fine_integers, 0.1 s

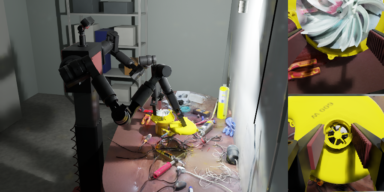R 580 -277 200, 41 14 -90, 32 -95 0, 37. L 423 -25 147, 8 -3 -100, -34 -94 0, 81. Camera 516 -1773 904, -10 93 -34, 99 11 0
57976,-27748,20020,-29529,-4826,-6729,3683,42256,-2521,14738,30812,-5383,1297,8092

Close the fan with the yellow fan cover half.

57961,-27746,20010,-29509,-4822,-6734,2665,42202,-2583,14143,30808,-5384,1188,7009
